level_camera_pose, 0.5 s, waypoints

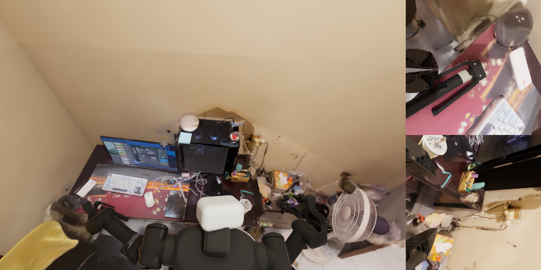R 539 1109 451, -24 58 78, 95 -2 31, 92. L -669 1340 401, -36 84 41, 75 0 66, 0. Camera 1367, 2 76 65, 100 -2 0
R635777363476558578595498531092 L333835350464584541575500566000

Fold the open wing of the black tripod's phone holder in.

L334835353466584543579500561000
